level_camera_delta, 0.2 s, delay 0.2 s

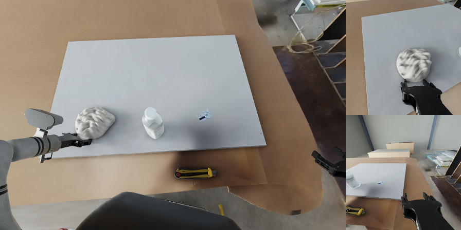R 457 519 111, -16 56 81, 98 2 18, 63. L -369 684 209, 14 91 40, 94 0 -34, 63. Camera 721, 0 91 42, 100 0 0

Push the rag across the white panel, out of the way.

L509499525500500500500
